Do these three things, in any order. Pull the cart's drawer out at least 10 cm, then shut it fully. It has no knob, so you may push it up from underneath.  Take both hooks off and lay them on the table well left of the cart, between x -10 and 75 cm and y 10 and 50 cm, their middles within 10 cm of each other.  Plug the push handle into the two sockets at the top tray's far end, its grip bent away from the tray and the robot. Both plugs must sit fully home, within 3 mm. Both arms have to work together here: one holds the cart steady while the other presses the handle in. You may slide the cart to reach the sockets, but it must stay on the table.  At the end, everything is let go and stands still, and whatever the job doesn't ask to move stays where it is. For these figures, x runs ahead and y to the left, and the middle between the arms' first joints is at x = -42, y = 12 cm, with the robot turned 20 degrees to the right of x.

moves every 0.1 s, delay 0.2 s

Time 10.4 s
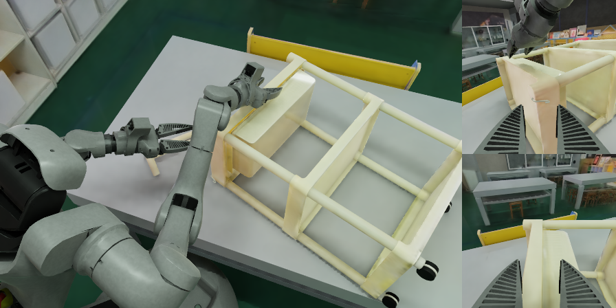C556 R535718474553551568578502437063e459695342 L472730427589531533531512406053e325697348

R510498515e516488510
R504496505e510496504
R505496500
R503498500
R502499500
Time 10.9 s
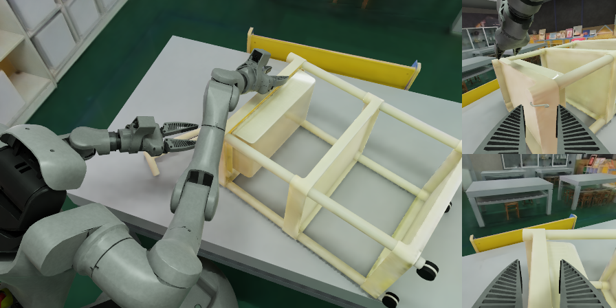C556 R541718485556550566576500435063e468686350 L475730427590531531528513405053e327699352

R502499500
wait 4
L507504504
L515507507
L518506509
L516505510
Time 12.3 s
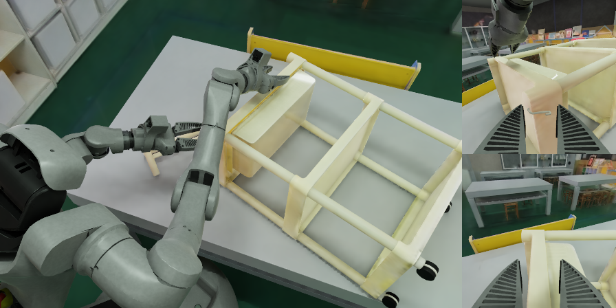C556 R542718485557550566576500435063e469686351 L483733431590531530528512405053e333704359

L499501501501499500495
L500500501501499500492
L500500500500499500492
L500499500500500500492
L499499501500500500492
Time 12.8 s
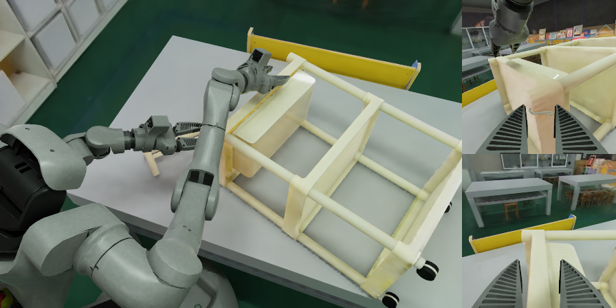C556 R542718485557550566576500435063e469686351 L483734431590531531529513405041e334705359

L500499500500500500492
L500499500500500500495
L500499500500500500495
L500499500500500500506
hold
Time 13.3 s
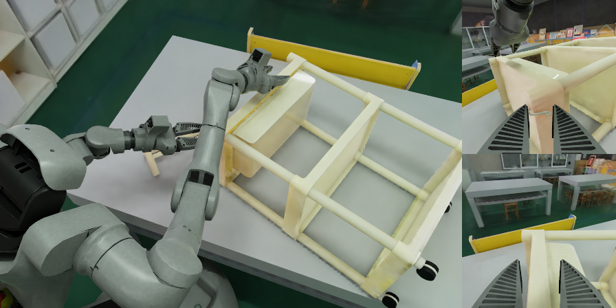C556 R542718485557550566576500435063e469686351 L483734431590531531529513405039e333704359

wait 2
R503509503 L495499503
R505518507 L490499507
R506522510 L481503509
R506520510e515497502 L472508512499500501500
R504511506e516501500 L468530514496494502500
R508502499 L468549514494489503500
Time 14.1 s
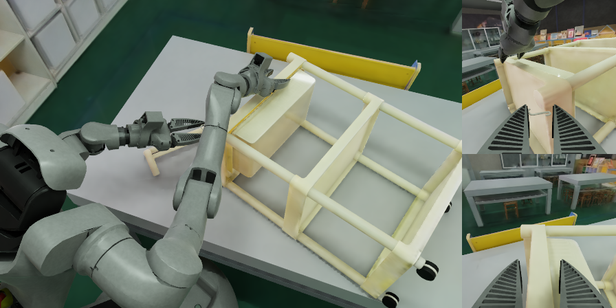C556 R543725488556550566576500435063e470685351 L477733435590531532529514405039e332703357

R505498499 L470564513492485504500
L475569510491484504500
R499498501 L478571509491483504500
R499499501e510503498 L479572509492482505500
Re512503497 L481571509492482504500
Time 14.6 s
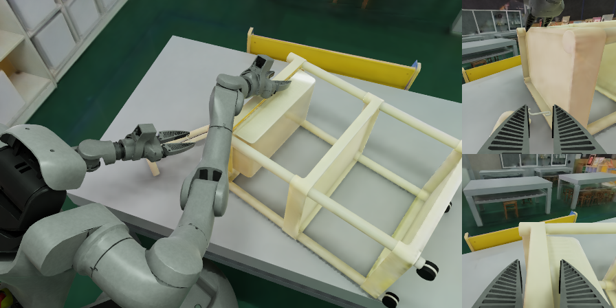C556 R544727488557550565576500435063e474685351 L463758442579540547549506413039e333703348

R508498498 L482569509493483504500
L484564508494486504500
R496502501 L486559506495488503500
R497502500 L492544504497493501500
Re510502498 L498530501499497500500
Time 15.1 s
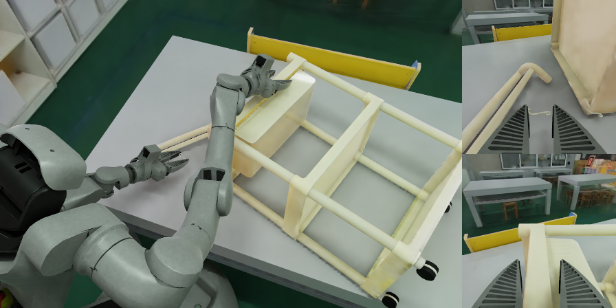C556 R545726488557550565576500434063e477686351 L453792447560551561571501430039e344710342

Re510502498 L500521501
R506497499 L501518500
L502510499
R498501500 L502504499
R498501500500500500460 L502501499500500500517
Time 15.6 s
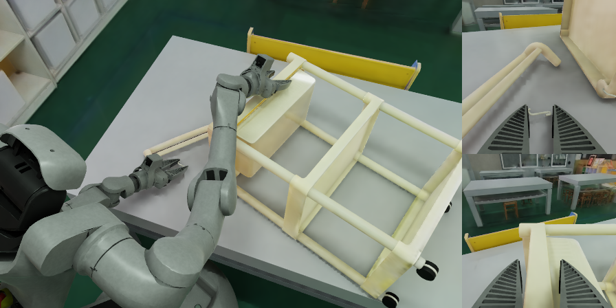C556 R545726488557550565576500435063e479686350 L451805447557553563575500433039e350713344

R499501500500500500460 L501502499499500501517
R500500500500500500460 L501502499499500501511
R500501500500500500462
R500501500500500500461
R500500500500500500461
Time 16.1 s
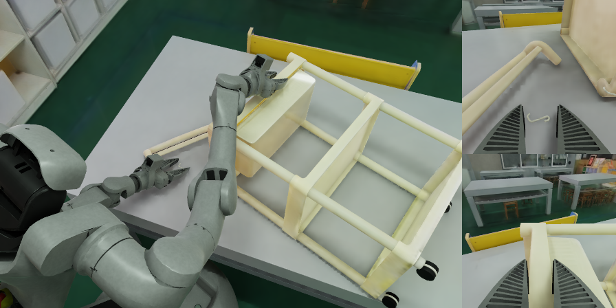C556 R544726488557550566576500435040e479686350 L451806447556553563575500433054e350713344

hold
hold
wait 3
L503491497501502499500
L506482494502504499500
L515484482504511497500
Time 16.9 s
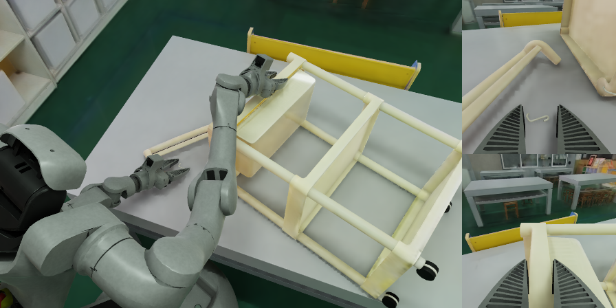C556 R544726488557550566576500435040e479686350 L452804447557553563574500433054e349713345

L522489473506517496500
L523496469508522495500
L524500468510525495500
L525503473511524495500
L526503478511522495500
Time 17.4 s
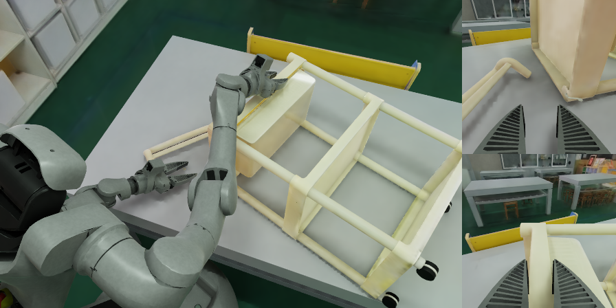C556 R544726488557550566576500435040e479686350 L462799436575543551555503416054e346712349

L524503488509516496500
L521503496507511497500
L513501499503505498500
L504499501
hold
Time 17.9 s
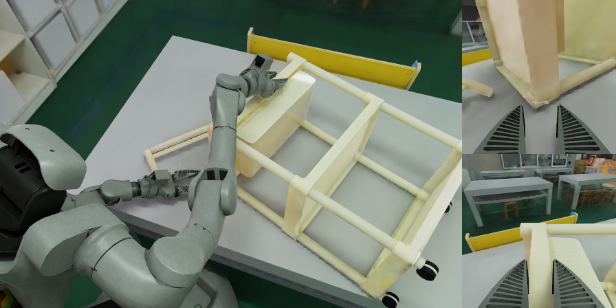C556 R544726488557550566576500435040e479686350 L474801428589531532530513405054e351715364

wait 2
L508503503
L516506506
L519505507
L517504508
L514503507
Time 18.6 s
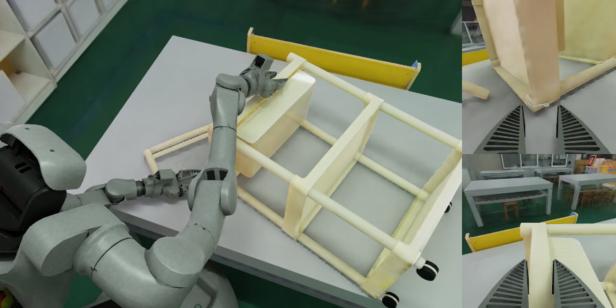C556 R544726488557550566576500435040e479686350 L478803429590531531529513405054e355716367

L512502506
L507501504
L502500502
L500500501501500500495
L500500500500500500495
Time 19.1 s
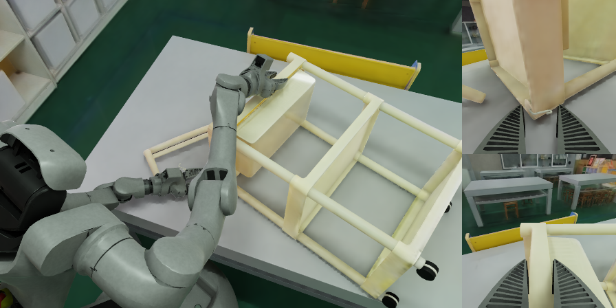C556 R544726488557550566576500435040e479686350 L483804431590531531529513405054e361717371

L500500500500500500492
L500500500500500500492
L500500500500500500492
L500500500500500500492
L500500500500500500492
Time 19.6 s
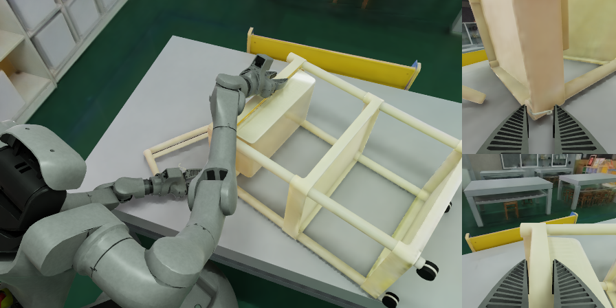C556 R544726488557550566576500435040e479686350 L483804431590531531529513405041e361717371

L500500500500500500492
L500500500500500500495
L500500500500500500495
L500500500500500500506
hold
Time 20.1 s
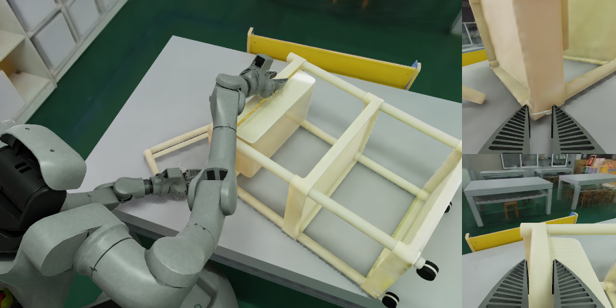C556 R544726488557550566576500435040e479686350 L483804431590531531529513405037e361717371

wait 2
L495499503
L491499507
L481496511
L475494512
L462493510495495506500
L453492507489491512500
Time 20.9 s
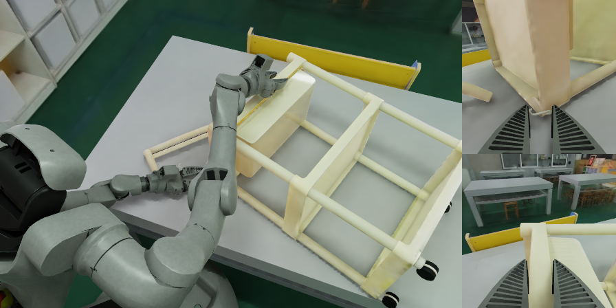C556 R544726488557550566576500435040e479686350 L479803434590531531529513405037e357716370

L447495498485488516500
L446498492484487517500
L450501491486487516500
L454503493488488514500
L469508495492492509500
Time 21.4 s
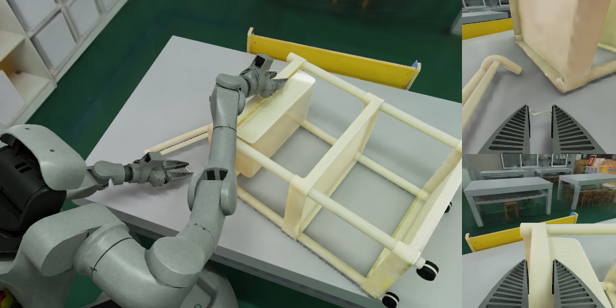C556 R544726488557550566576500435040e479686350 L457800438574555538544503410037e339708357

L481512497496495505500
L491514499499498502500
L496515500
L498510501
L499502502
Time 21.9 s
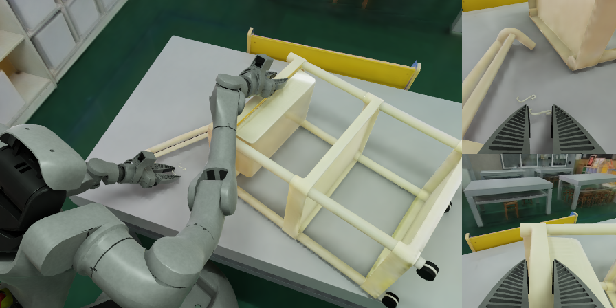C556 R544726488557550566576500435040e479686350 L445804436563567539553500415037e336706351

L500499502500499500519
L500500502500499500519
L500500502500500500513
hold
hold
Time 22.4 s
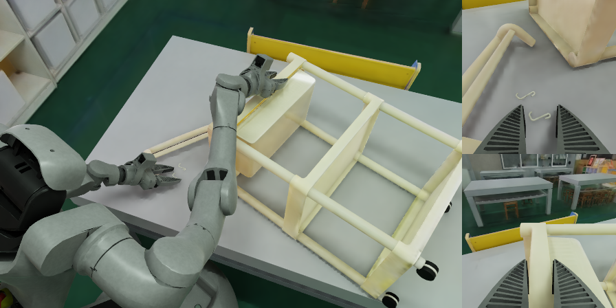C556 R544726488557550566576500435040e479686350 L445806436563567539553500415054e336706352

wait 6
L501490502500500501500
L502480505499500503500
L506472514496503508500
L510471521493505513500
L513469530491506518500
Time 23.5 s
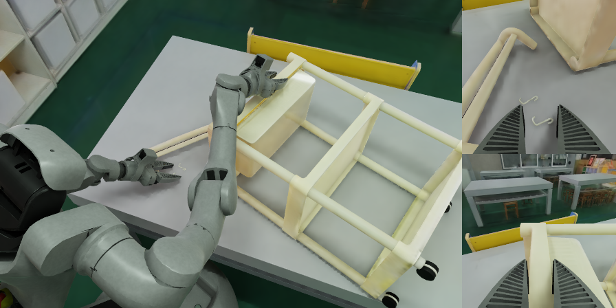C556 R544726488557550566576500435040e479686350 L445802438561570537552500415055e337706356

L516471532490507520500
L513472539491507519500
L508477534496502513500
L504480535495501516500e526420607
L500483536492500523500e555397617
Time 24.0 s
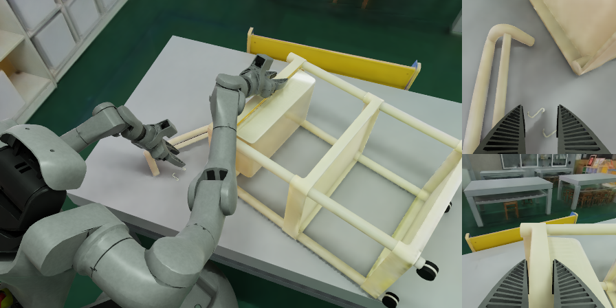C556 R544726488557550566576500435040e479686350 L451792447541590517542498409055e352704393

L493478553489498531500e592374623
L483473570490494535500e617363611
L474465591492490537500e638359586
L470464599497487533500e632377557
L472464603501486529500e626395531
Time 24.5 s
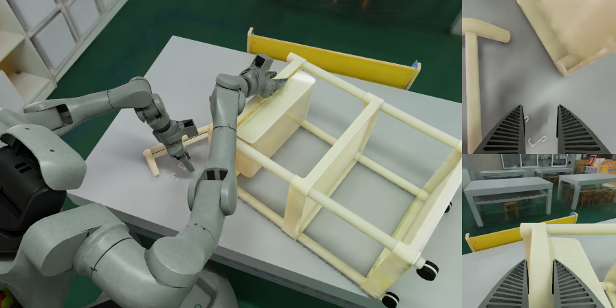C556 R544726488557550566576500435040e479686350 L460796441523597498533490406055e371683422

L481459596505487520500e594419515
L494458579508490510500e558444506
L512468545507495500500e521472502
L509491508
hold
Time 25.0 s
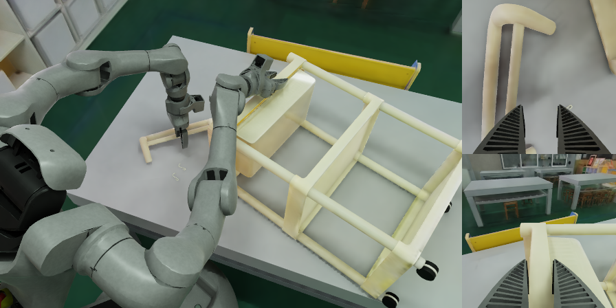C556 R544726488557550566576500435040e479686350 L451789466494600497545499411055e405656434

hold
hold
L494501511500506500500
L488501522501512499500
L487497534501514498500
L485497539501515498500e505487500
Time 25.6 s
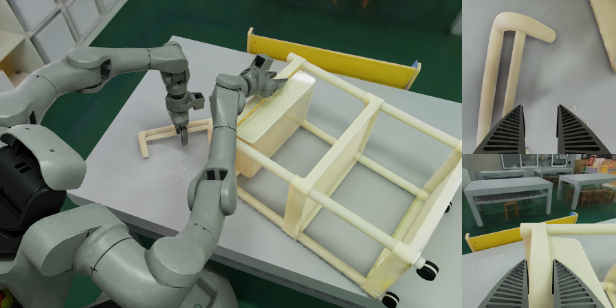C556 R544726488557550566576500435040e479686350 L450789469494600498541500409055e407654434

L491504529501510498500
L500511516501505498500
L500522504
L498529499
L498527497
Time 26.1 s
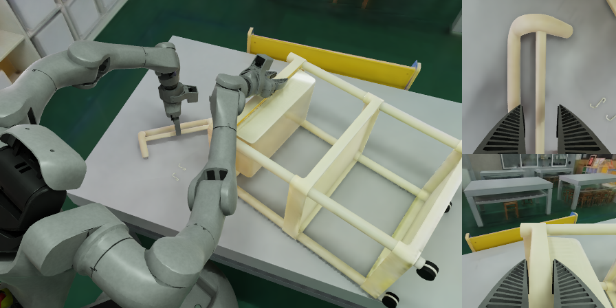C556 R544726488557550566576500435040e479686350 L445793482497600500524501403055e410653433

L498522496
L499513496
L499506497
L499502498500501501460
L498502499500501501460
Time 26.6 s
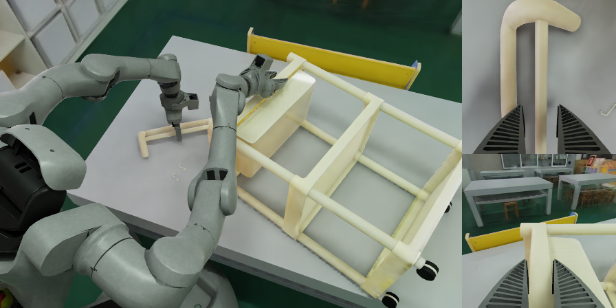C556 R544726488557550566576500435040e479686350 L444801482497600500524500403055e415659430

L498502499500500501464
L499501499500500500479
L499501498500500500479
L498501498499500500479
L499501498
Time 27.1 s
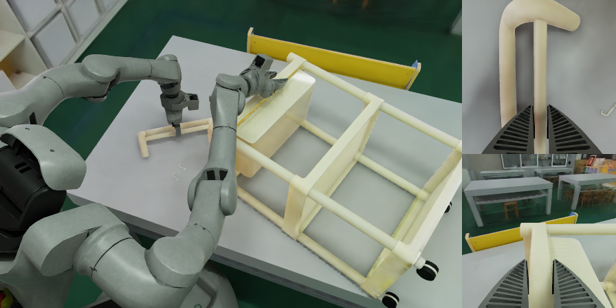C556 R544726488557550566576500435040e479686350 L444801482496600500524501403021e416659430

hold
hold
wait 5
L501490499501500499490
L503479500502499497490
L509465503503495490490
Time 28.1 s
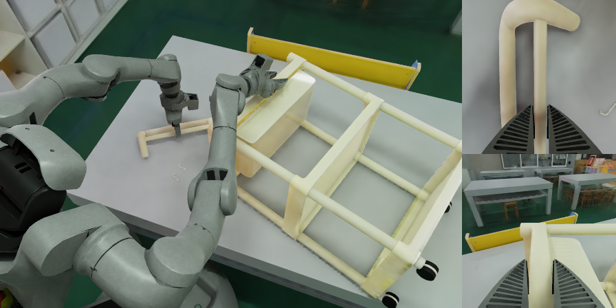C556 R544726488557550566576500435040e479686350 L444801481497600500524500403021e413658431

L513459506503492484490
R495499495500499500490 L513460508504491480490
R489498490500497500490 L515464509505490477490
R481501484500495500490e505525480 L516470507506491476490
R478501481500495500490e504527476 L514475507506492476490
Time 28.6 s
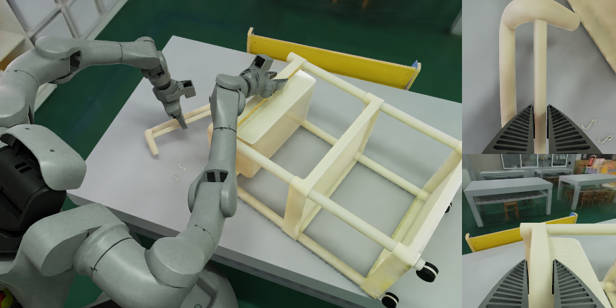C556 R543726487556550566577500436040e480690347 L456781482526596508535498406021e382649437

R479501478500495500490 L516478505507492476490
R479501476500495500490 L516480506508493476490e455510482
R478502476500494500490 L516482503509494476490e465514483
R478502476500494500490 L511491499508494478490
R478501476500495500490e488518478 L513492498509495478490
